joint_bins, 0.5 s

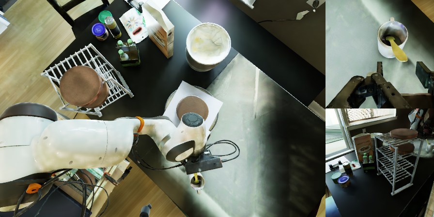R joints -25 38 -28 -102 -33 136 -68, 343 -586 188, -43 -47 -77, -72 69 -1, 55. Camera 430 -375 968, 7 9 -99, 54 -84 -4

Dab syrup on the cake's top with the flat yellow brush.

121 138 128 129 127 141 127 157
